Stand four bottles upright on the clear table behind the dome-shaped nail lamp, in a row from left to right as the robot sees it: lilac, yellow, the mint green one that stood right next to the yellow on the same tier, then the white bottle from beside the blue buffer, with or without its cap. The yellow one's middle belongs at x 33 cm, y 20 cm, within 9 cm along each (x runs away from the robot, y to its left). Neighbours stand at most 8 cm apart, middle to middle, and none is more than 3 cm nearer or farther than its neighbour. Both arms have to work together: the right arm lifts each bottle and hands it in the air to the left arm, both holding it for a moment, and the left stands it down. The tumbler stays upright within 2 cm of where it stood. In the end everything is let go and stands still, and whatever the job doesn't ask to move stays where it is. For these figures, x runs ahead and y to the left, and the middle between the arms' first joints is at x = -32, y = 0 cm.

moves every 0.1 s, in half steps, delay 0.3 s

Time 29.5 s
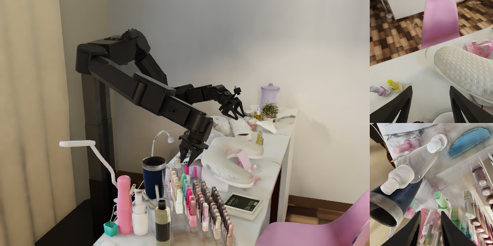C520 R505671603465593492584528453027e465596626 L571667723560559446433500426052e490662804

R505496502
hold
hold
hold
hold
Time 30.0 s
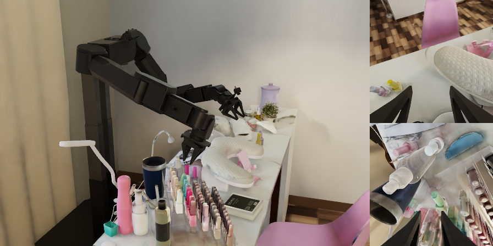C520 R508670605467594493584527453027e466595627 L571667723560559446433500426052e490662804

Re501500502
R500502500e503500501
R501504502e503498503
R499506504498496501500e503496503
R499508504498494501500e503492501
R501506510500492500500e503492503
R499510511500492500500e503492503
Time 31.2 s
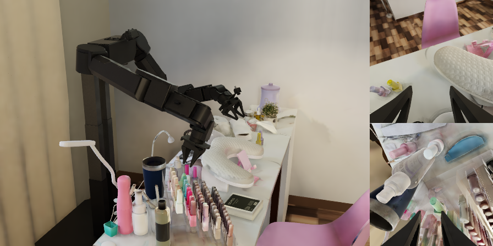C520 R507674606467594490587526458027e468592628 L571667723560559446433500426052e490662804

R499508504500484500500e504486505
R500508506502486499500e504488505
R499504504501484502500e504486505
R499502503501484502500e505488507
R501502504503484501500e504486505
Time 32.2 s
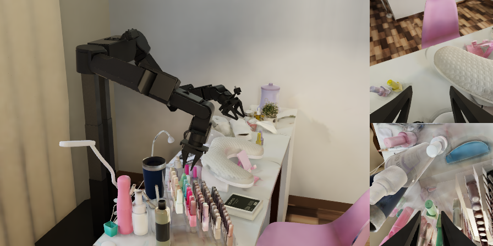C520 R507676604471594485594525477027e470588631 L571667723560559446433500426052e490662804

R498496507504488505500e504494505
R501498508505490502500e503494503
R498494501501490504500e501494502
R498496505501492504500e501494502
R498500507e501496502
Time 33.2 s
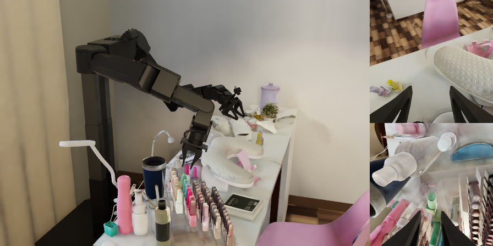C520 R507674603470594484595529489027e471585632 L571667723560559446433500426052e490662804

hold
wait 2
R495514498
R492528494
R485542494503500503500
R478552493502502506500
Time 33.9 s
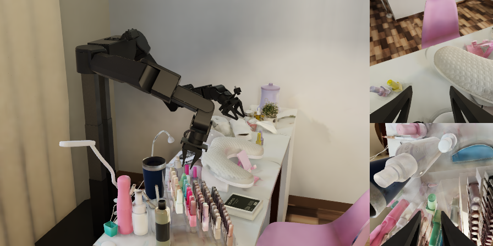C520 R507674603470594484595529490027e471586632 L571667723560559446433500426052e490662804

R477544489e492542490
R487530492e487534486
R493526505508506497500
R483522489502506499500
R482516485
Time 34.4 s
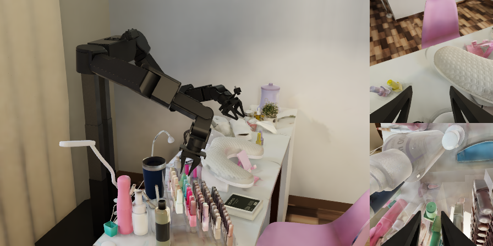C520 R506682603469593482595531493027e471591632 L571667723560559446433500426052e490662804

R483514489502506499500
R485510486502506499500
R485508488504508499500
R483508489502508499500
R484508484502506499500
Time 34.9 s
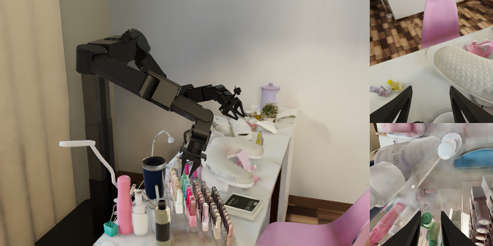C520 R505684603469593482595531494027e471593632 L571667723560559446433500426052e490662804

R487508492504506501500
R493504492
R494504496
R494504496
R496504499
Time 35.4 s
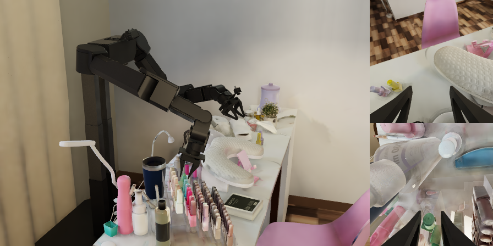C520 R504684602469594486595530491027e470593631 L571667723560559446433500426052e490662804

R496504499
R497504499
R496504499
R496504499
R498504501
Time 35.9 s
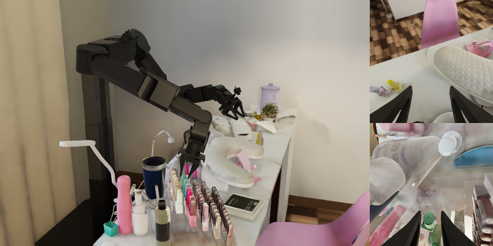C520 R504684602469594486595530491027e470593631 L571667723560559446433500426052e490662804

R496504501
R496504501
R496504501
R498504501
R498504501498498501473
R496504501498498501473
R500504506502500499486
R500502506504500499486
R501502508504500499486
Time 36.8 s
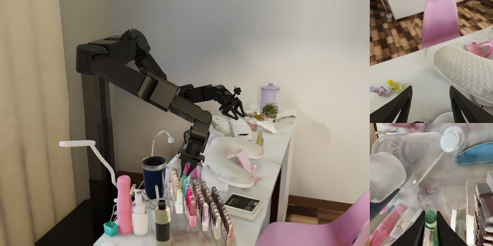C520 R504684601468593483595530491015e470593631 L571667723560559446433500426052e490662804

R500502506
R500502506
R498502505
R498502505
R503490508
R507476508
R515458512
R521444512501502497490
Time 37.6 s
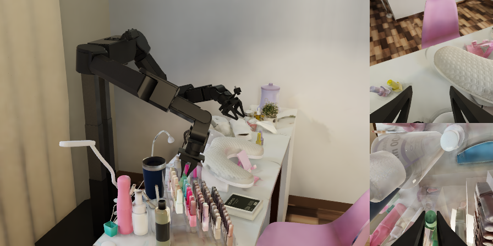C520 R504684601469593483595530491015e470592630 L571667723560559446433500426052e490662804

R527428512503512490490
R532418514507518483490
R536410513512524475490
R534406513514530474490
R530418502507524478490e476440487
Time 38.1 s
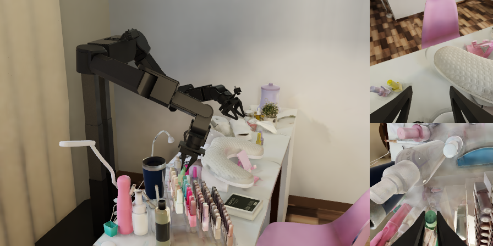C520 R505674606470595491595528484015e467587628 L571667723560559446433500426052e490662804

R521432480495516485490
R507460483497510492490
R499476479495502498490
R506484494
R507484495
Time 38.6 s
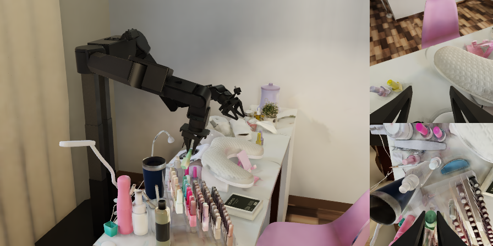C520 R510662608482598501594518471015e462579624 L571667723560559446433500426052e490662804

R507484495
R507484495
R507484495
R505488496
R501494497
hold
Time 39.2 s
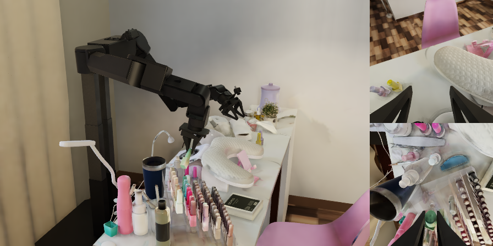C520 R510660608483599501594517471015e461578623 L571667723560559446433500426052e490662804

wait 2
R504494511503508497490 L494498496500506500500
R509488520504516494490 L490496489500512500500
R510476530505526490490 L484494484500518500500
R517468549509538484490 L480490479500522500500
R512466566511538483490e447460470 L478482474501530497500
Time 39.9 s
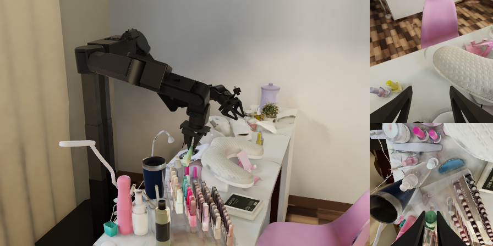C520 R513658612489599507591513462015e458574622 L569667721556559442428500430052e491661804

R519470591522538478490e432480456 L474476469501536497500
R529476619534526469490 L474480467502538499500
R534478630532514470490 L471484466504540499500
R545476635533506467490 L471486466504540499500
R543482629533500467490e484544478 L471484466502540499500
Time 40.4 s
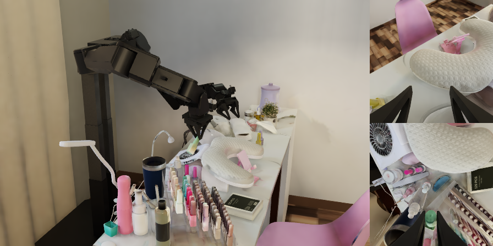C520 R521651629516596521573503432015e450569618 L559663710534557426409500458052e496657804

R540492622532498470490e493560479 L473486465504538499500
R536504621536498470490 L475488464504538501500
R539502618532498470490 L475490458503534501500
R543494623532496470490 L479494452502528499500
R539498624529494473490 L478498448501522502500
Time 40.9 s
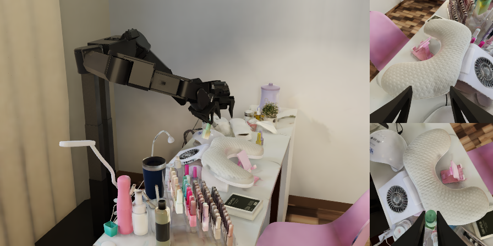C520 R533647656545577544570500428015e448576615 L549659701505559419400501494052e504649800

R534500622526494476490 L486500452501516502500
R524500593519494483490 L491500456499512503500
R516500571512494487490 L496502457501508502500
R511500543506496494490 L496504457501506502500
R504500530504496499490 L495506455502506499500
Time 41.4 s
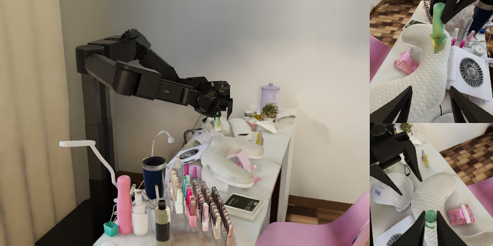C520 R542646677560555558569499428015e452583616 L544659689491558419401501511052e509644791

R504500524 L498506465
R502500523 L500504475502502499500
R502500523 L502502489
R502500523 L505500496
R502500518 L506496498
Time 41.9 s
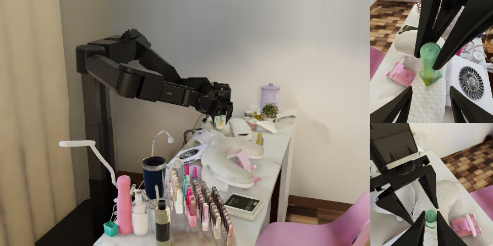C520 R543646679561553558569499428015e454585617 L542660680488559420401500515052e511642784

R501500510 L504496499
L504496499
hold
hold
hold
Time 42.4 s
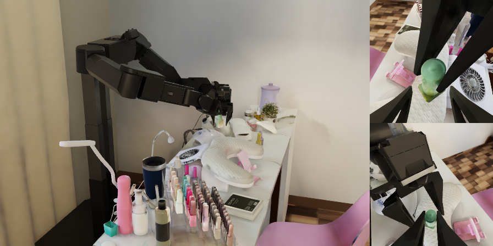C520 R543646682560553560570500429015e455586618 L543660680488559420401500515052e511642783

hold
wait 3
L500500500500500500460
L500500500500500500460
L500500500500500500463
L500500500500500500472
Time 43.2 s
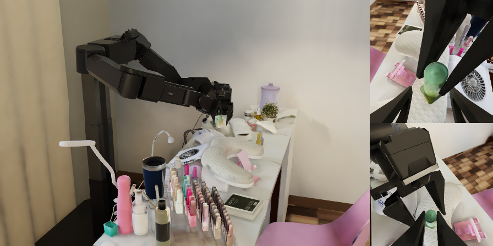C520 R543646682560553560571500429015e455586618 L543660680488559420401500515037e511641783

L501500502500500500472
L500500500500500500472
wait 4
R499500498500500500520
R497500499500500500520
R486492484498500501517 L505500521
R472484467 L509498544500498500490
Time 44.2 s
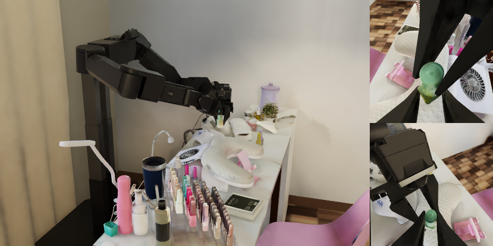C520 R543646682561553560570500429017e454586617 L542660680488559420401501516030e511642784

R457496430483514519500 L533504571498474501490
R454510393466528535500 L552512588498452501490
R453516394463530545500 L547528587498438501490
R448532399463530551500 L545528573498430501490
R451538401466534554500 L541514562496432499490
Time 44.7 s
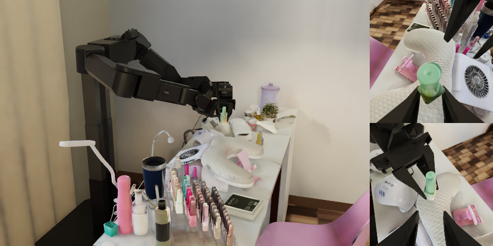C520 R537647671557568547564500424033e451582615 L551659690503559419400501497029e508645790

R453534402470540555500 L543506557495432498490
R460530410474544553500 L549512555495432498490
R467528416478546552500 L548520553494432500490
R469526424485548550500e526514514 L565534560495430504490
R470526419490554550500e525524512 L579544564495430504490
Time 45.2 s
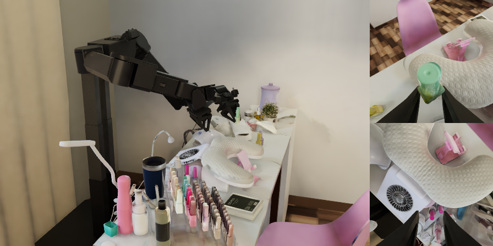C520 R523657647517598507532501405033e450575616 L570666711559559445430503429029e495659795

R470534426498558549500 L586570565498434505490
R471532428498556549500 L587582563500440506490
R474538431500548542500 L560598538500462506490
R475552433503542533500 L529618515500482506490
R479564452501530521500 L499640511501492510490
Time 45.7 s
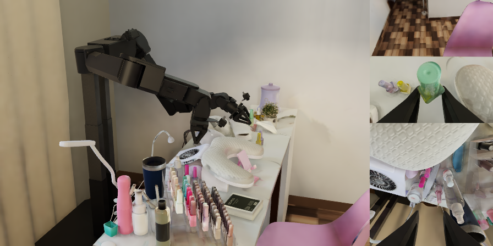C520 R514662632476597504492502400033e457579620 L588676726581556482478501402029e491663785

R486568467499520509500 L491644510502496512490
R490568484499512503500 L489614512501498510490
R487570488498510501500 L489586512501498508490
R488562489500508500500 L498548507
R490554491501508502500 L500530500
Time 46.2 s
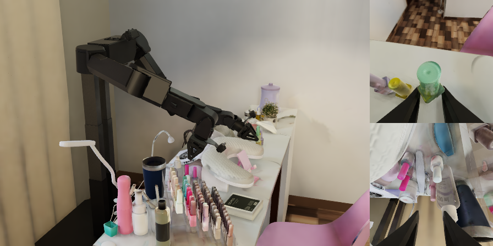C520 R510679623463592511470500405033e462589623 L593704729581558489485502401029e493661777

R495528493501506502500 L501512496
R501508496 L497510499
R503498497 L496508499
R503496497 L496508499
R504496499 L496508499
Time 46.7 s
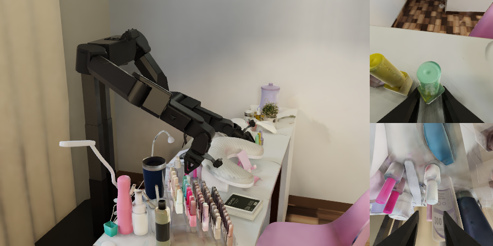C520 R508688622462592512468499405033e463596624 L593708729581557490486502401029e493661776

R504496499 L496508499
R503496497 L496506499
L496506499
L496506499
L496504499
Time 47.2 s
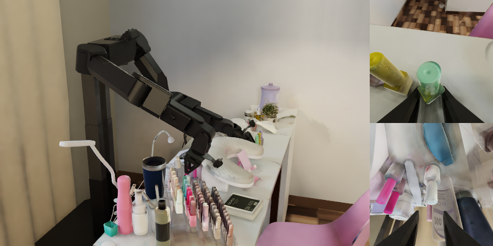C520 R508688621463592513466500406033e464597625 L593709729581558489486501401029e493661776

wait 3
R498514501 L502498499498500501514
R498528501 L502498499498500501511
R494538502 L501500502500500500510
R488544502 L501500504
R490538501 L494488508
R496532499 L486478513
R496520499 L476460517
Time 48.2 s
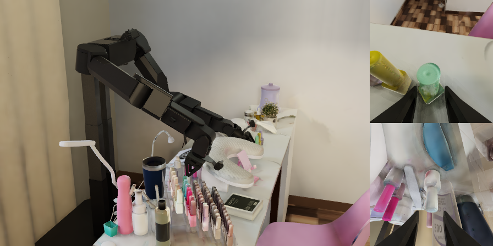C520 R508692621463592513467500406033e465599626 L593709729581558489486500401038e492662776

R494512502e492514496 L471452525
R496506501500502500467 L477426519501512489500
R495506498500502500467 L485402505499522484500
R490506497500500500482 L491384503499526479500
R490506495500500500483 L487380500498526482500
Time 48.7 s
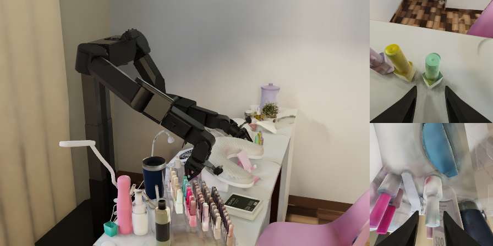C520 R509696622464592513466500406019e465602627 L586702730579560486483498401038e487666782

R490506497501500502483 L472390486496528482518
R490506495501500502483 L460400471494532483518
R492484494498502501490 L441430453495532487510
R494464494 L434448443498528488500
R501424496498498494490 L423476429497526492500
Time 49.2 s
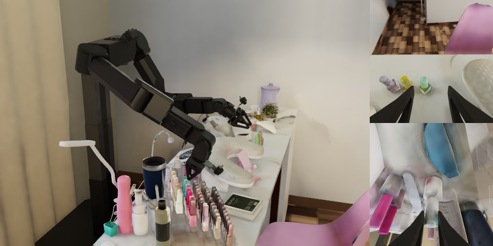C520 R509696622464592513466500406019e464601626 L581675726580549464459499409055e485667792

R515392495496496489490 L421490424495526493500
R523364498495496479490 L419500418496524495500
R522358507491498474490 L416500417496524495500
R537380546493508479490 L418498416496524495500
R560402581496518482490 L419498420496524495500
